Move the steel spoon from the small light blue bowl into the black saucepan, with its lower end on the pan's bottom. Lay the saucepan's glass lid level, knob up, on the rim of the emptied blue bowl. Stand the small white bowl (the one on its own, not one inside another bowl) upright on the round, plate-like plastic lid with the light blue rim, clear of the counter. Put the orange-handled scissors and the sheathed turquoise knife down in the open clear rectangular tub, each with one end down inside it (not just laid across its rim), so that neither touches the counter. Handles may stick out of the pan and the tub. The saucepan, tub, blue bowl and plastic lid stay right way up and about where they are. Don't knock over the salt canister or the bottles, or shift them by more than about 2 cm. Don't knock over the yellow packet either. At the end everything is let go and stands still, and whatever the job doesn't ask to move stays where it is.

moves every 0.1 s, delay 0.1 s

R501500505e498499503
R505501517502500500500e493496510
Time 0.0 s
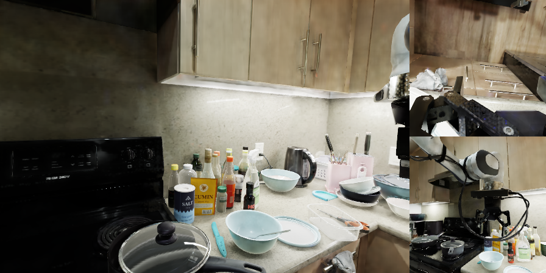C506 R612531349499600492419495442088e635449239

R512503538505499500500e486493523
R523506562507499499500e477489539
R537511585509498498500e470487559
R551517604510497496500e467489578
R565525617511496494500e468493594
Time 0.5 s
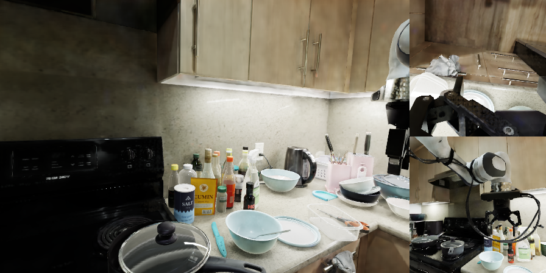C506 R620533367500600504419502441088e631448248

R550522589507496495500e477497578
R560528593507496494500e482504585
R573534599509494493500e489513592
R558525578507495495500e493513572
R574535581507495493500e500521581
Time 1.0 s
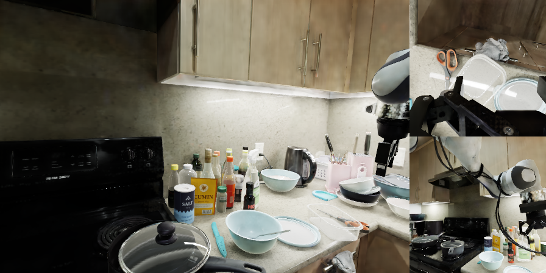C506 R645543399509598516422517439088e625448273

R588544584508493491500e508530586
R570534567507494493500e508526568
R583544565506494491500e515535573
R589550562506493490500e522542572
R599556560507492488500e529550572
